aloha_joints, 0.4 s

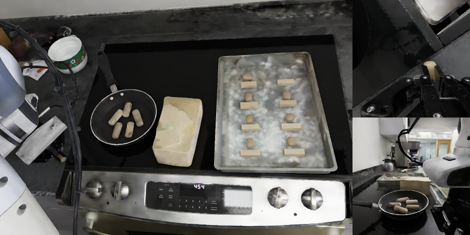R joints 39 38 1 -115 -16 149 -1, 452 361 16, 4 -13 -99, -80 58 -11, 14. Camera -4 -208 872, 56 22 -80, 14 -98 -17
[0.681, 0.655, 0.018, -2.006, -0.271, 2.601, -0.021, 0.16]

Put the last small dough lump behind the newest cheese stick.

[0.626, 0.476, 0.024, -2.088, -0.234, 2.516, -0.062, 0.00]
